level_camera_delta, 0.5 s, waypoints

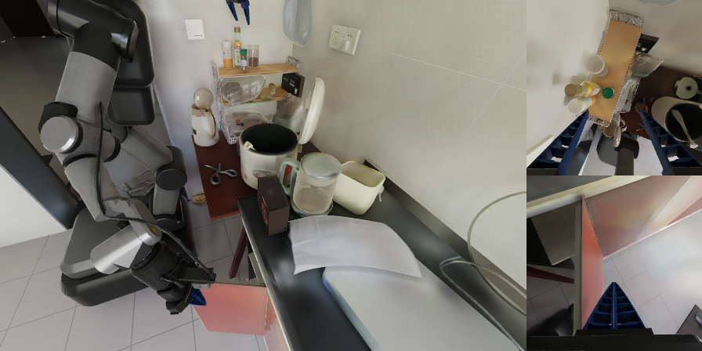R -158 659 205, 45 88 -12, -10 -9 -99, 0. L -98 104 1221, 23 93 29, 64 8 -76, 89. Camera 695, 1 66 75, 100 -2 0

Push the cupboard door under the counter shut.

R505512566509499491501 L500500500500500500501
